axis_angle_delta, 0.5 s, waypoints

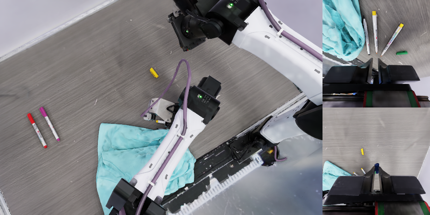R 378 -216 189, 49 1 -87, 1 -100 0, 13. L 170 -115 66, 5 13 -99, 71 -70 -6, 18. Camera 157 2 752, 16 -10 -98, -53 -85 0

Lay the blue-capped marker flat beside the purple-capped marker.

right gripper: 0.0
left position: -0.5 1.6 -1.8; rotation: 0.96 0.26 -0.08 5.0; gripper: 1.8
